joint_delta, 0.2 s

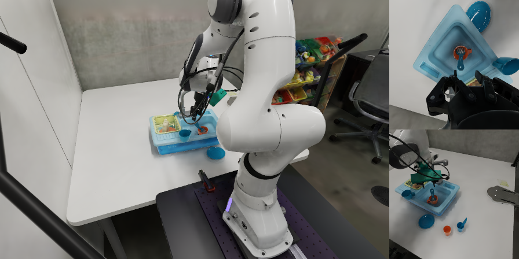R joints -14 29 8 -127 11 163 -53, 581 -43 160, 15 12 -98, -62 79 0, 59. Camera -328 317 796, 75 -29 -59, -36 -93 0

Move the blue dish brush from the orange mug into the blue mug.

R490511509511503505487499
